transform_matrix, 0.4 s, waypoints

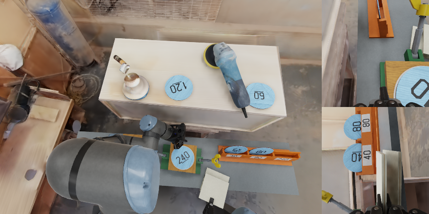R 110 -172 693, 94 -34 -9, -9 4 -100, 7. L 412 -8 818, -10 -61 -79, -100 7 7, 0. Camera 252 84 1770, 35 5 -94, 6 -100 -3
right matrix: -0.338 -0.085 0.937 0.110 -0.941 0.038 -0.336 -0.172 -0.007 -0.996 -0.093 0.693; gripper: 0.007
left matrix: -0.015 -0.995 -0.096 0.412 -0.789 0.071 -0.611 -0.008 0.615 0.067 -0.786 0.818; gripper: 0.000

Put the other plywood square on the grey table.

right matrix: -0.337 -0.085 0.937 0.111 -0.941 0.031 -0.336 -0.172 -0.001 -0.996 -0.091 0.675; gripper: 0.028
left matrix: -0.015 -0.995 -0.097 0.412 -0.788 0.072 -0.611 -0.008 0.615 0.067 -0.786 0.818
